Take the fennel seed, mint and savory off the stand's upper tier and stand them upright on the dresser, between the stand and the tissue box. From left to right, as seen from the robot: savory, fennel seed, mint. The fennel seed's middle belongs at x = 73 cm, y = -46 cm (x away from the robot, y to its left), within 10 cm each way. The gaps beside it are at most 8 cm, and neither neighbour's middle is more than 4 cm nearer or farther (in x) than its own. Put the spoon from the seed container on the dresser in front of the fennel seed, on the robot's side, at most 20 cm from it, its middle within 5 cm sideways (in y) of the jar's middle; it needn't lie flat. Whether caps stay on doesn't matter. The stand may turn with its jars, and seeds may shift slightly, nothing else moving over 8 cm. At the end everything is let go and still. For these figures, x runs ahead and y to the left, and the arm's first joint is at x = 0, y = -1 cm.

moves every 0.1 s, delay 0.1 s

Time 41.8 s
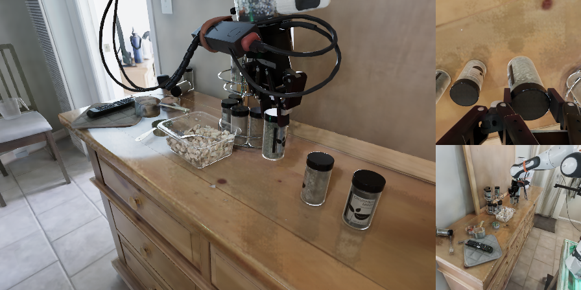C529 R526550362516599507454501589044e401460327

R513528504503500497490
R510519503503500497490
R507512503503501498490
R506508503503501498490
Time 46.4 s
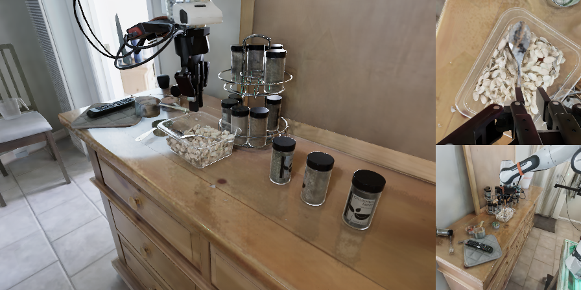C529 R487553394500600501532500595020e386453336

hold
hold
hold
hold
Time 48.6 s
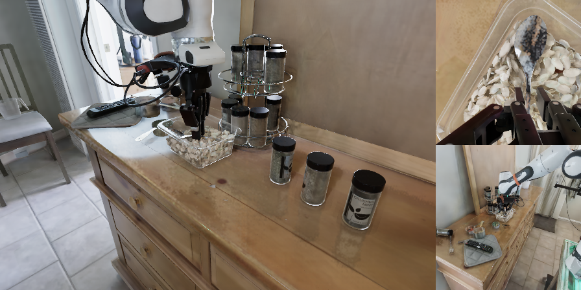C529 R487571394498600497530503595020e392458340

R502506500503498499480
R501506501503498499484
R500505501502499500492
R499502501502499500492
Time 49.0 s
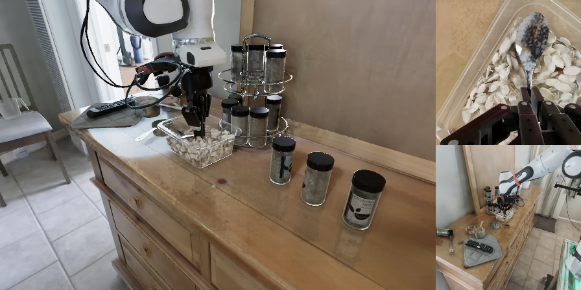C529 R488571393499600498529502596008e392458340

R499498501502499500492
R499492501
R499487501
R499481501
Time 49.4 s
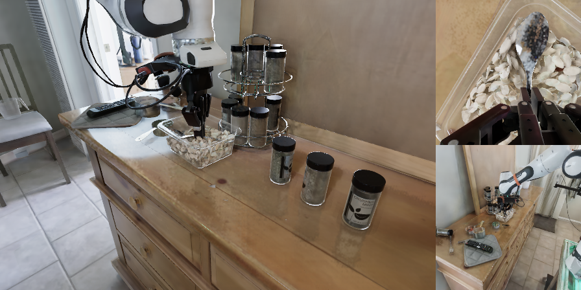C529 R488571393499600499528501596008e392457340

R499476501
R498471501
R497469501
R495469500
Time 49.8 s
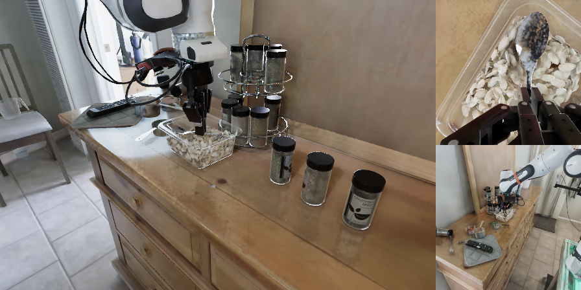C529 R489568394501600500528500596008e391456339

R494469500
R494472499
R495474499
R495479499
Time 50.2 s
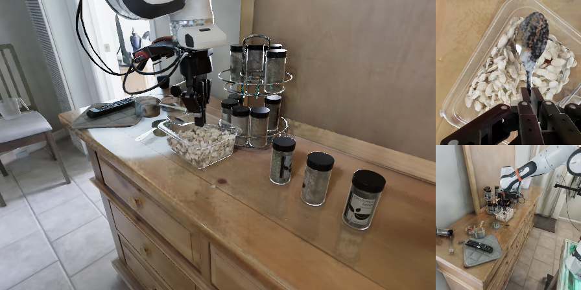C529 R488562394501600501528498596008e389455337

R496484499
R496487499
R496488499
R496488499
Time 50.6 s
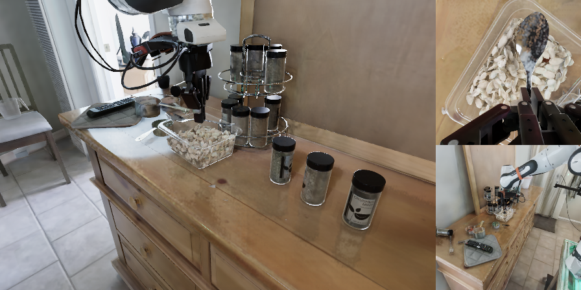C529 R488560394501600502528498596008e388454337

R496488499
R497489500
R498493500
R499497500
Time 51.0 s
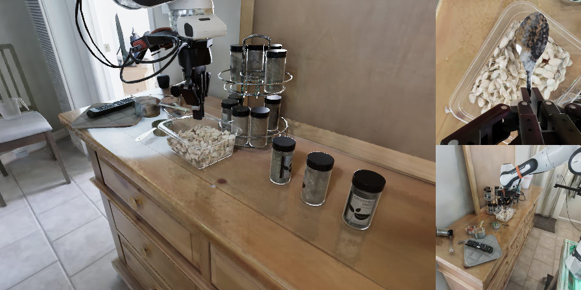C529 R488558394500600501528499596008e388454336

hold
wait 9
R502501493
R503500488499501499492
R508500470500502499492
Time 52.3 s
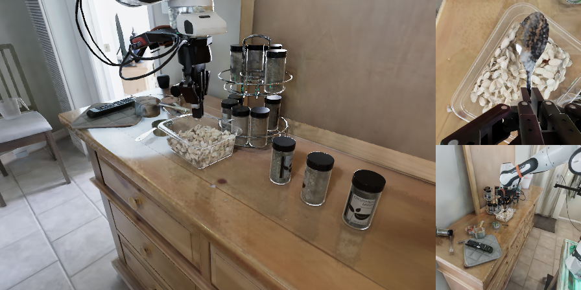C529 R488557393499600500528500596008e388454336

R511500455
R518501435500503500492
R523500422
R531500419501503499492
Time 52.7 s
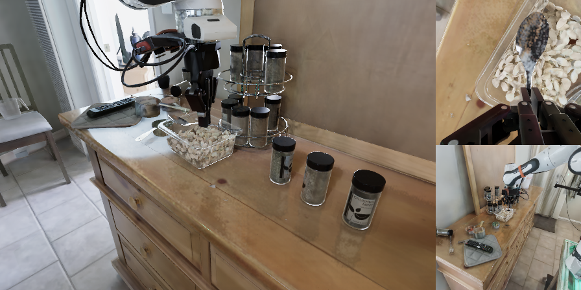C529 R493559380499600498531502595008e390454333

R537501420502503499492
R544507428503503499492
R553514436503503499492
R559524445503503499492
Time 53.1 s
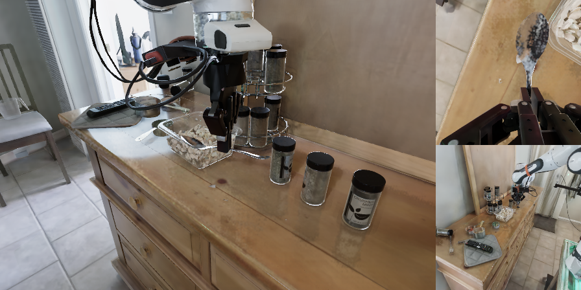C529 R504559353498600497535503594008e394455328

R562531450503502499492
R555535460502502499492
R549534468
R538531480
